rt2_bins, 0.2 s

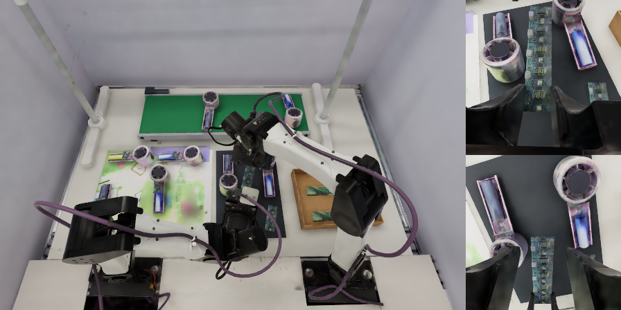R 300 -53 127, 43 -11 -90, -21 -98 2, 54. L 184 -28 89, 94 -19 -29, -20 -98 -2, 27. Camera -113 9 851, 52 0 -86, 2 -100 2

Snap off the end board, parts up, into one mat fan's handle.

0 128 128 123 129 129 128 94 128 128 128 128 128 128 255
